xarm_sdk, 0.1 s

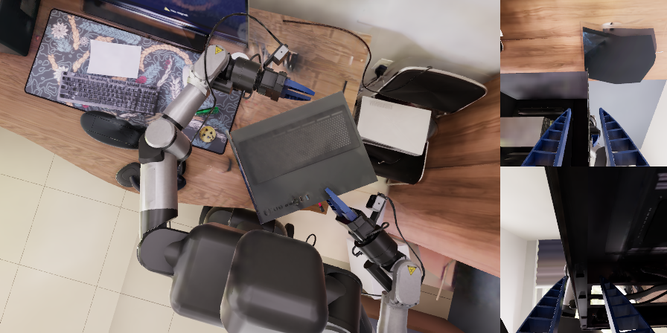R 239 -163 365, 54 84 0, -1 0 -100, 46. L 493 -43 371, -6 -100 0, 1 0 100, 39. Camera 215 54 1076, 6 1 -100, 26 -96 0
right.set_servo_cartesian([238.8, -163.0, 365.3, -90.0, 0.4, -33.0])
right.set_gripper_position(380)
left.set_servo_cartesian([492.6, -43.1, 370.9, 89.9, 0.3, -3.2])
left.set_gripper_position(328)

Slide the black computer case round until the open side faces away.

right.set_servo_cartesian([238.7, -163.1, 365.3, -90.0, 0.4, -33.0])
right.set_gripper_position(371)
left.set_servo_cartesian([493.9, -76.9, 372.9, 90.0, 0.1, -3.5])
left.set_gripper_position(333)
